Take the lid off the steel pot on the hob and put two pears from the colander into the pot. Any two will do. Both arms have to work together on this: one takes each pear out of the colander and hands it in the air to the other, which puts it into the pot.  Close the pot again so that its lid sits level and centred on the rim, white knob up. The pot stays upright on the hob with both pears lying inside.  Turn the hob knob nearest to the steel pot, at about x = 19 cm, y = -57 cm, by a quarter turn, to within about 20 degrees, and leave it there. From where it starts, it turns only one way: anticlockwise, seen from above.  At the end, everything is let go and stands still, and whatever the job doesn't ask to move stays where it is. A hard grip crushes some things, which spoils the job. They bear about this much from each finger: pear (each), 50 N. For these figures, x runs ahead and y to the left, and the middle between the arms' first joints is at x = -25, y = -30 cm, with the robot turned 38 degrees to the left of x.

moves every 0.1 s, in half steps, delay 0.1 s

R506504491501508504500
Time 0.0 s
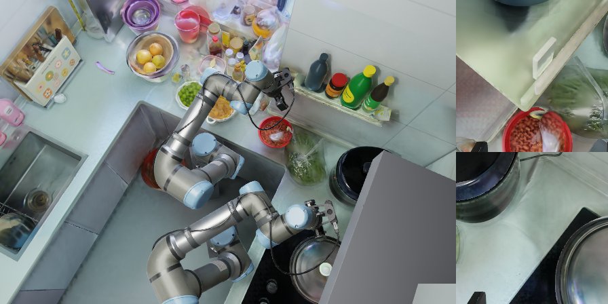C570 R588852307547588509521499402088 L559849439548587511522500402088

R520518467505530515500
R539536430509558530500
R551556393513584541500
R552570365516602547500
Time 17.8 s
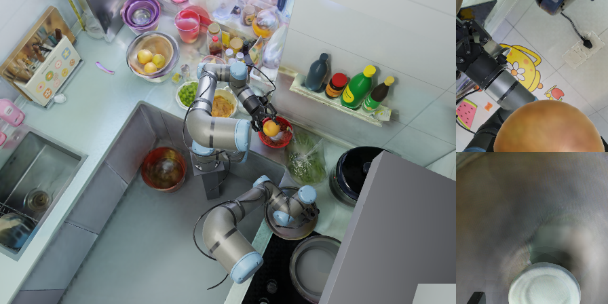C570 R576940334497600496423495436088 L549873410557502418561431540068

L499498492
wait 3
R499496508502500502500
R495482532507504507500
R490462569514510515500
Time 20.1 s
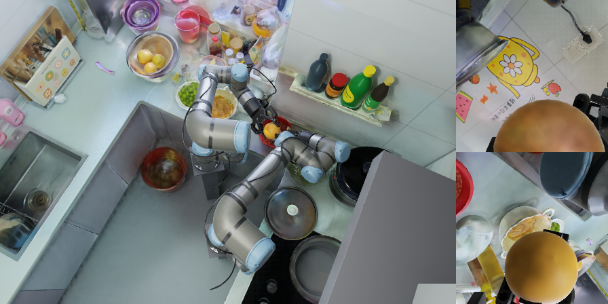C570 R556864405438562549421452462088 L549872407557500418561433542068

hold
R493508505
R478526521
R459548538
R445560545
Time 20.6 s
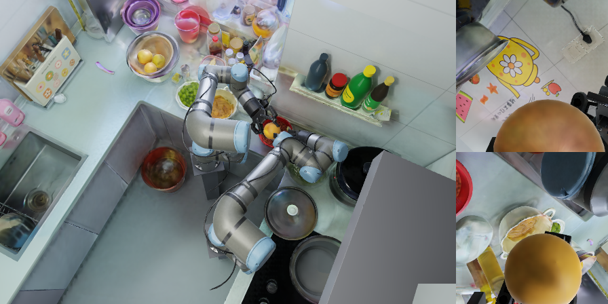C570 R553867407438562549421452461088 L549872407557500418561433542068

R444556541
R459540527
R480520513
R495506503
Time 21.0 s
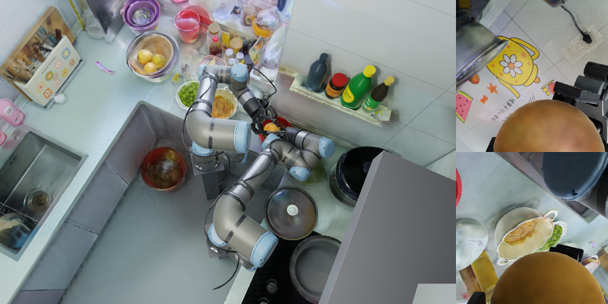C570 R545876414438562549422452461088 L549872407557500418561433542068

hold
hold
hold
R500502500500500500460
R500500500500500500460
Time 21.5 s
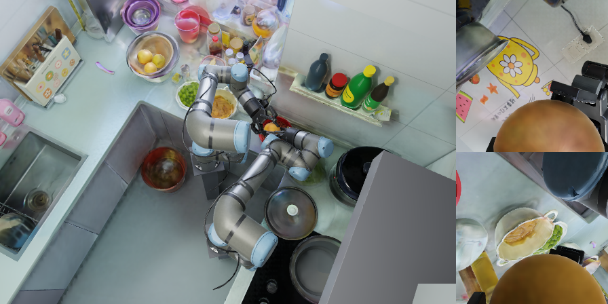C570 R544876414438562549421452461088 L549872407557500418561433542068

R500500500500500500460
R500500500500500500460
R498500500500500500460
R498500500500500500460
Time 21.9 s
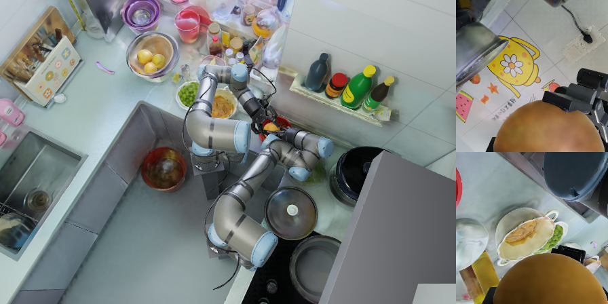C570 R545876414438562549421452461069 L549872407556500417561433542068

R498500500500500500460 L502500500500498500520
L502500500500500500520
L502500500500500500520
L500500500500500500515
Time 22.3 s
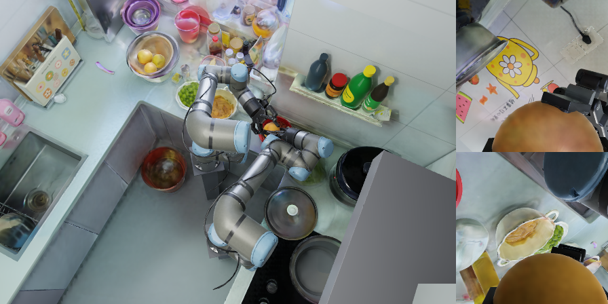C570 R544876414438562549421452462069 L549872407557500418561433542079

hold
hold
hold
hold
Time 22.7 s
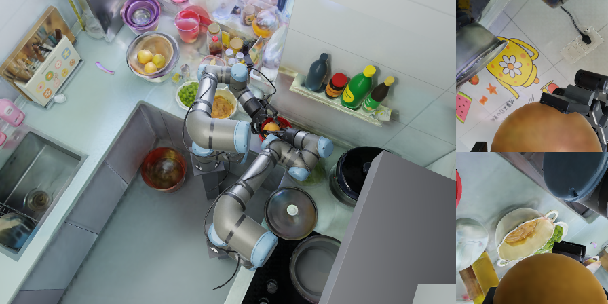C570 R544876414438562549421452462069 L549872407557500418561433542088

R513504494496504499490
R549516474488518500490
R604532441474536498490
R656546399462556497490
R692556355452574498490
R710560305445590499490
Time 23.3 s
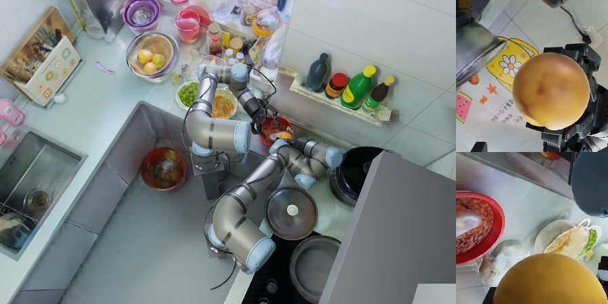C570 R564882401452571551415448491069 L549872407557500418561433542088

R711560256441602502490
R633536330461566501490
R617532305461572503490
R611532257457584505490
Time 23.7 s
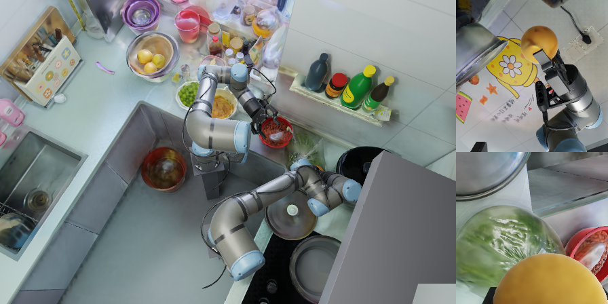C570 R596891365477586545426454550069 L549872407557500418561433542088

R597528281463576504490
R567520276465572504490
R548516248461580505490
R539514273465572504490
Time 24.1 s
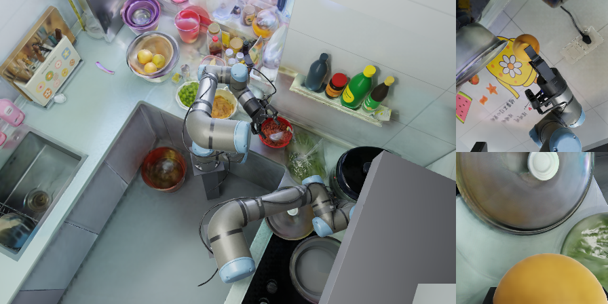C570 R611896324493595530461470587069 L549872407557500418561433542088

R513506295471566503490
R493504294471566503490
R480500241465582504490
R472496308473560503490
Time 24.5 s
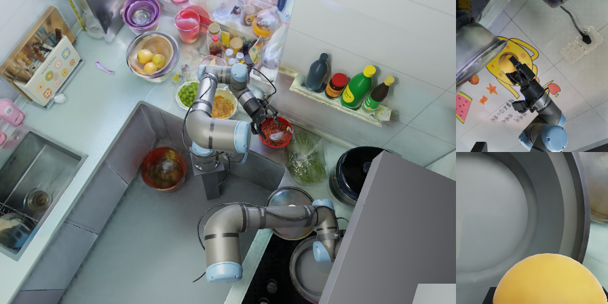C570 R614898281500599510508490599069 L549872407557500418561433542088

R478494381484538501490
R489498447492516501490
R498500486
hold
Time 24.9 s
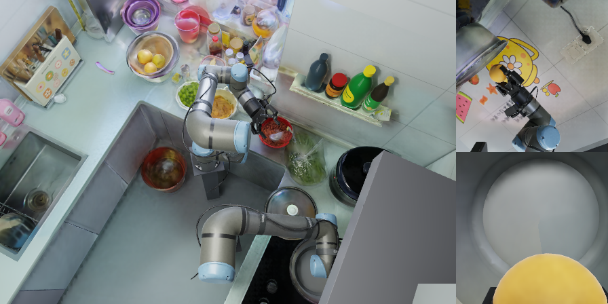C570 R610897261500600500530500595069 L549872407557500418561433542088

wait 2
R504516499
R510562500
R513620498
R508662499
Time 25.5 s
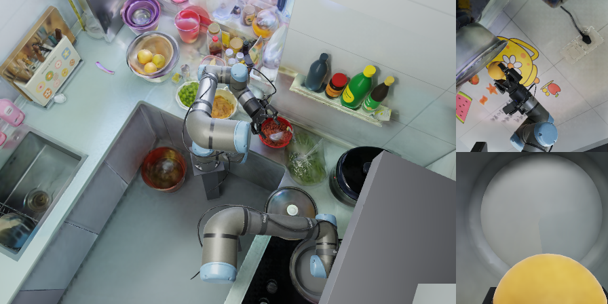C570 R611904261501600500530500595069 L549872407557500418561433542088

R496670499
R486648500
R484600499
R492546501
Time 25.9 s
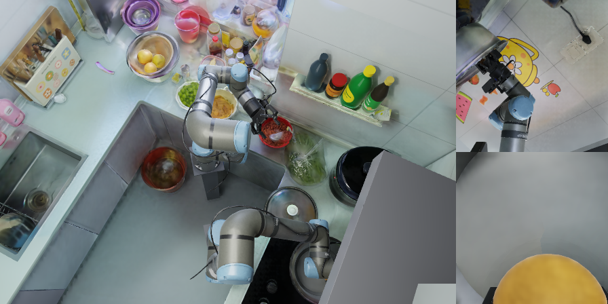C570 R611931261500600500530500595069 L549872407557500418561433542088

R498512500
hold
hold
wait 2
R500500500500500500520
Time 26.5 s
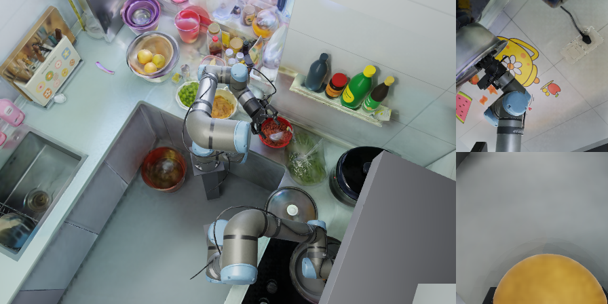C570 R610935261500600500530500595069 L549872407557500418561433542088

R500500500500500500520
R500500500500500500520
R500500500500500500515
hold
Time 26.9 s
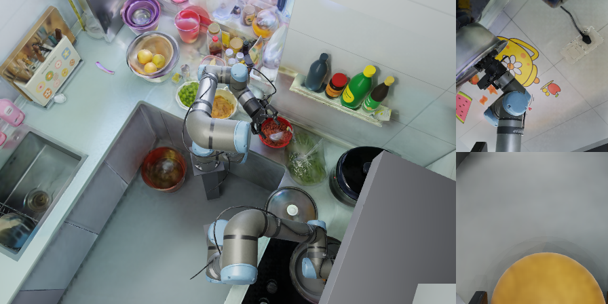C570 R610935261500600500530500595087 L549872407557500418561433542088

hold
hold
R502484498
R508446499
R513392498
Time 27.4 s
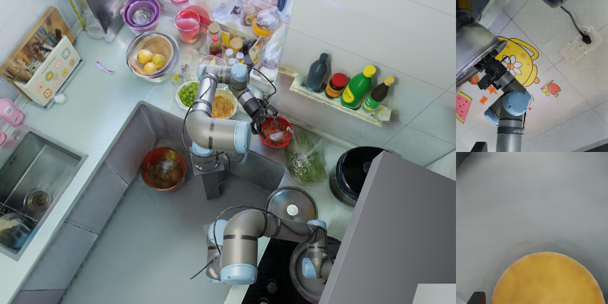C570 R610933261500600500530500595088 L549872407557500418561433542088

R510348500
R500334500
R490350500
R488396500
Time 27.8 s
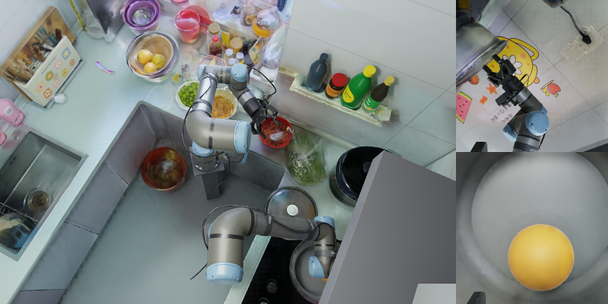C570 R611908260500600500530500595088 L549872407557500418561433542088

R492450501
R498486500
hold
hold
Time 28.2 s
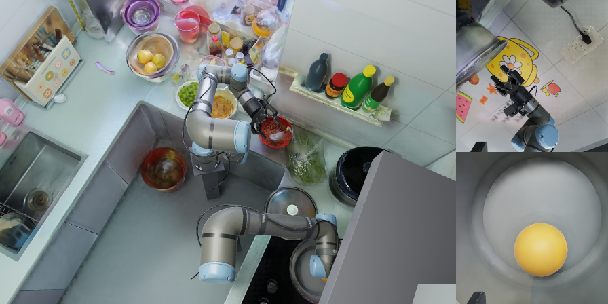C570 R610899261500600500530500595088 L549872407557500418561433542088

hold
L499502506502500500500
L492512523508500499500
L481526550518500499500
L470540578528500501500
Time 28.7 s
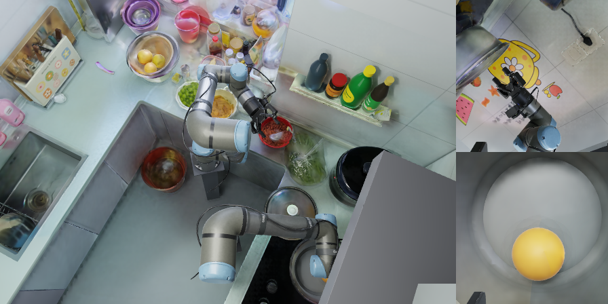C570 R610899260500600500530500595088 L548874410557503418561432540088

L456554604536500504500
L439566629543500509500
L418576654548500514500
L396584679553498519500
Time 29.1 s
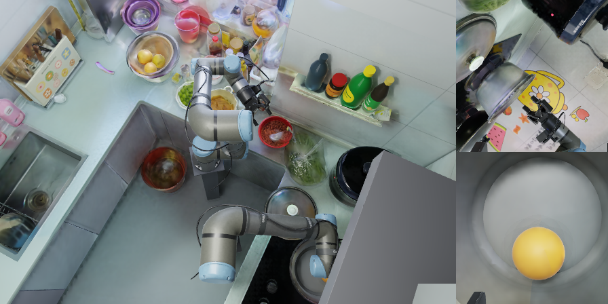C570 R610898260500600500530500595088 L539884429556524421564426523088

L371586697556496526500
L342586710557492532500
L310578717558490540500
L280568718555486546500
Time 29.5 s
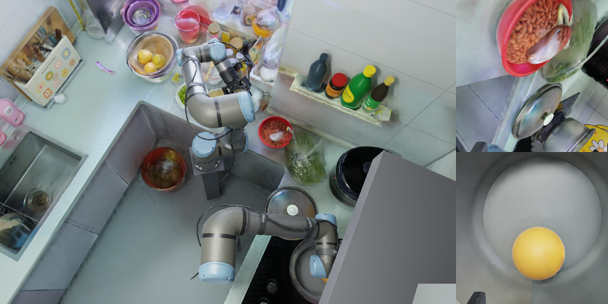C570 R610898260500600500530500595088 L515900466551559437576434500088

L351536636533490532500
L335526630531488534500
L302518634533484542500
L323516620530486536500
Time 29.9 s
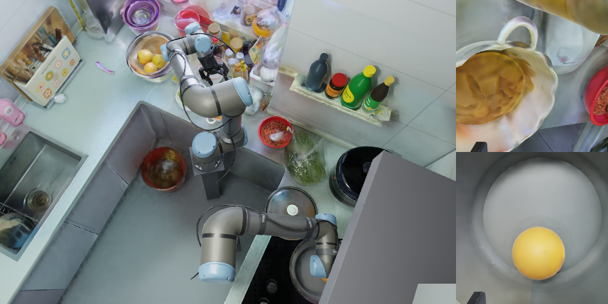C570 R610898260500600500530500595088 L482908494538583458589455492088

L318504600526484537500
L295492596527482541500
L222480614535472557500
L244470584528474551500
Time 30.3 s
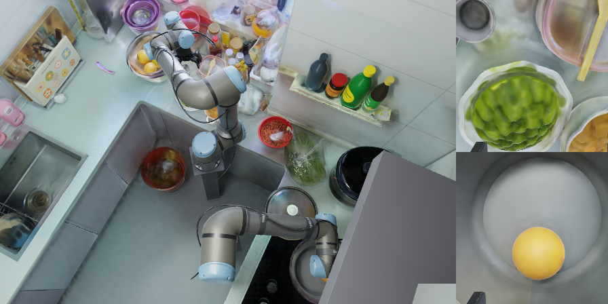C570 R610898260500600500530500595088 L444908515517596480598483497088

L275464558523476545500
L313464539516480535500
L360468522514484527500
L415480512507490517500
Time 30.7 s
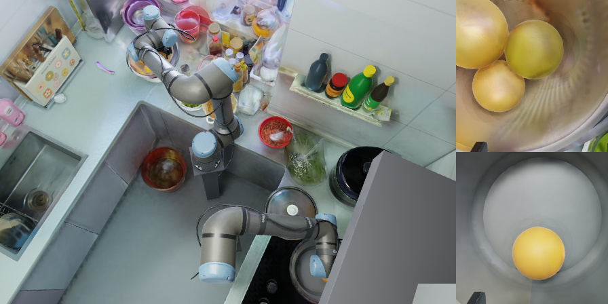C570 R610898260500600500530500595088 L404902526492599494599509511088

L463490504503496509500
L492498501
L498498502
hold
